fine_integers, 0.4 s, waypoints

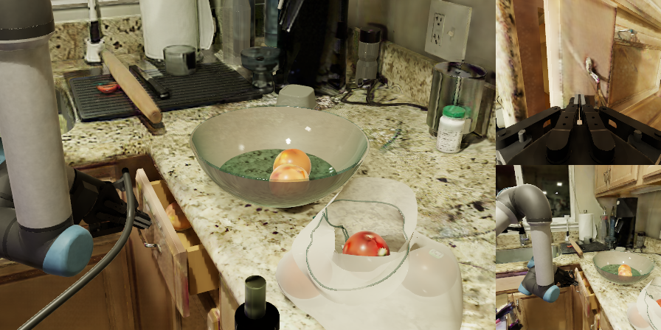R 501 245 -88, 76 -23 -61, -58 17 -80, 1. Camera 80 -570 488, 57 68 -46, 77 -64 0
50052,24459,-8780,-14457,19433,-9624,145

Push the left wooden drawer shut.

52192,23717,-8832,-13994,18889,-10278,30
